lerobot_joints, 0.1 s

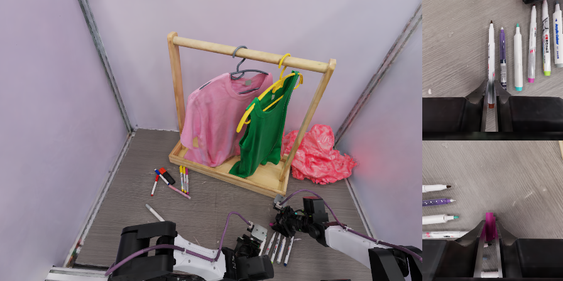R joints 7 78 24 -1 -37 -38, 247 -182 20, 37 66 -65, 86 -51 -3, 13. L joints -83 103 52 -5 -41 -43, 139 -64 33, 69 -33 -64, -44 -90 -1, 9. Camera -104 59 864, 68 4 -73, 7 -100 1
{"right_j1.pos": 7.2, "right_j2.pos": 77.6, "right_j3.pos": 23.5, "right_j4.pos": -0.7, "right_j5.pos": -37.0, "right_j6.pos": -38.3, "right_grip.pos": 15, "left_j1.pos": -83.5, "left_j2.pos": 103.5, "left_j3.pos": 52.4, "left_j4.pos": -5.1, "left_j5.pos": -41.0, "left_j6.pos": -43.5, "left_grip.pos": 10}

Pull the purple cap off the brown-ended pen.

{"right_j1.pos": 7.1, "right_j2.pos": 79.3, "right_j3.pos": 23.3, "right_j4.pos": 3.8, "right_j5.pos": -35.1, "right_j6.pos": -36.3, "right_grip.pos": 0, "left_j1.pos": -82.8, "left_j2.pos": 104.7, "left_j3.pos": 52.9, "left_j4.pos": -3.2, "left_j5.pos": -41.0, "left_j6.pos": -44.6, "left_grip.pos": 0}
